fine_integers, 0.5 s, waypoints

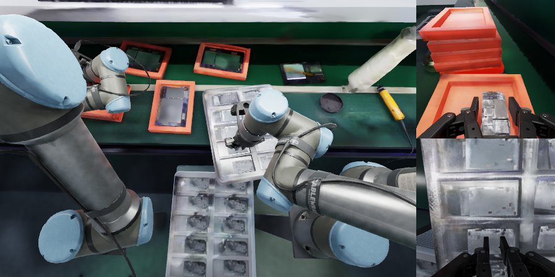R 284 -106 58, 2 6 -100, 17 -98 -6, 21. L 531 540 78, 12 81 -58, 99 -14 2, 50. Camera 64 5 751, 34 1 -94, 1 -100 0
28444,-10637,5796,-30713,-2667,-348,2074,53113,53968,7821,-17770,-15582,-9337,5004

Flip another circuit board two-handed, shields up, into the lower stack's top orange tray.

28249,-10351,6090,-30705,-2676,-345,2024,53180,53901,7866,-17778,-15582,-9370,4945
